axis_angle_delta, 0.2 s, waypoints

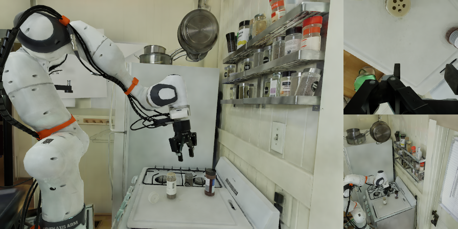R 442 3 240, 15 -13 -98, 96 26 11, 60. Camera 76 -599 473, 43 90 -8, 90 -43 5

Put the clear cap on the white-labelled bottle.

position: -3.6 -0.2 -0.5; rotation: 0.88 0.45 -0.14 14.0; gripper: 6.1
